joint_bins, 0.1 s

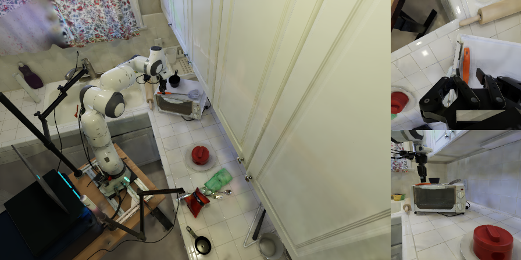R joints -13 6 31 -106 -5 113 71, 572 166 232, 2 0 -100, 78 63 1, 44. Camera -72 -787 1290, 42 42 -81, 70 -71 0

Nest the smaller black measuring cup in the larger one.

126 124 126 126 131 126 125 129
